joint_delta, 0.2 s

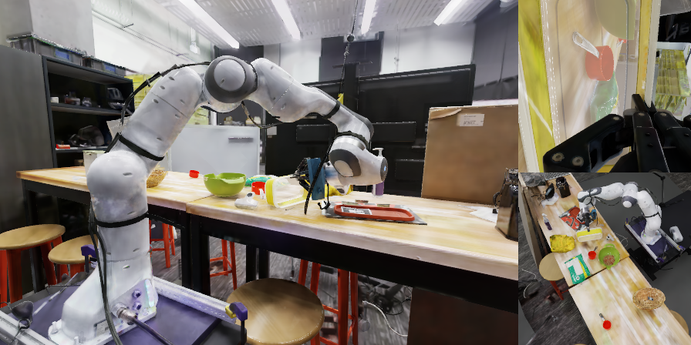R joints -43 34 -8 -92 69 72 -46, 549 -243 100, 36 92 -17, 4 16 99, 3. Camera -387 -553 239, 89 44 -13, 44 -90 1

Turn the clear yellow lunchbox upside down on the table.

R495498504496498502513497
